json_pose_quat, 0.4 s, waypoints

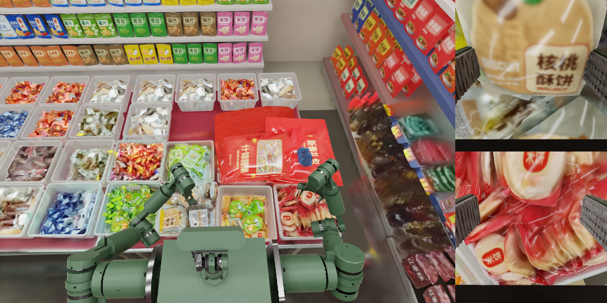R 383 -455 216, 5 -2 -100, -43 -90 0, 82. L 420 173 146, 2 3 -100, -73 -68 -4, 77. Camera -114 -35 1403, 55 -1 -83, -3 -100 0
{"right": {"position": [0.383, -0.455, 0.216], "rotation": [0.005, 0.976, -0.218, 0.025], "gripper": 0.082}, "left": {"position": [0.420, 0.173, 0.146], "rotation": [0.020, -0.916, 0.400, -0.005], "gripper": 0.077}}

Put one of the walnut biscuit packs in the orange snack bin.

{"right": {"gripper": 0.085}, "left": {"position": [0.417, 0.154, 0.199], "rotation": [-0.006, -0.908, 0.418, -0.032], "gripper": 0.074}}
